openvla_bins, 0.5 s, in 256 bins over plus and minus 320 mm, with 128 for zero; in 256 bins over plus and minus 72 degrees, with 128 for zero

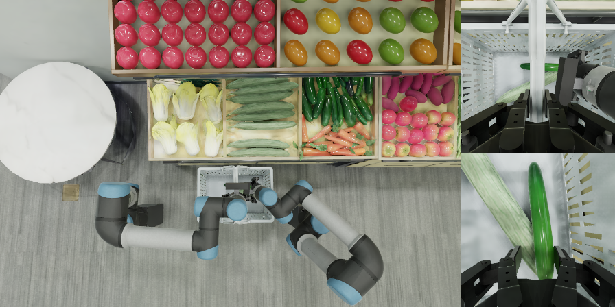R 113 190 1471, -20 -2 98, 10 -99 1, 42. L 25 193 1242, 0 -4 100, 100 -1 0, 17. Camera 1651, 0 -14 -99

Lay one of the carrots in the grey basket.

137 118 102 134 124 117 127 128 128 128 128 128 128 0
